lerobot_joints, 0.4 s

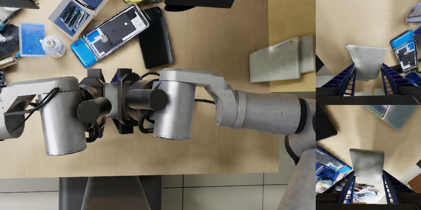R joints -67 -49 75 -118 -67 61 82, 271 -8 70, 1 29 -96, -100 -4 -2, 87. L joints -51 38 -56 -121 54 90 -84, 269 21 75, 6 -16 -98, 100 3 5, 91. Camera 286 6 859, -3 -16 -99, 2 -99 16
{"right_j1.pos": -67.2, "right_j2.pos": -48.9, "right_j3.pos": 74.5, "right_j4.pos": -117.8, "right_j5.pos": -66.7, "right_j6.pos": 61.1, "right_j7.pos": 82.1, "right_grip.pos": 84, "left_j1.pos": -50.6, "left_j2.pos": 37.7, "left_j3.pos": -55.6, "left_j4.pos": -120.9, "left_j5.pos": 54.3, "left_j6.pos": 89.9, "left_j7.pos": -83.7, "left_grip.pos": 88}

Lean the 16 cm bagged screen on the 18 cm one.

{"right_j1.pos": -67.2, "right_j2.pos": -48.7, "right_j3.pos": 74.5, "right_j4.pos": -117.8, "right_j5.pos": -66.9, "right_j6.pos": 61.1, "right_j7.pos": 82.0, "right_grip.pos": 58, "left_j1.pos": -50.6, "left_j2.pos": 37.7, "left_j3.pos": -55.6, "left_j4.pos": -120.9, "left_j5.pos": 54.1, "left_j6.pos": 89.9, "left_j7.pos": -83.6, "left_grip.pos": 100}
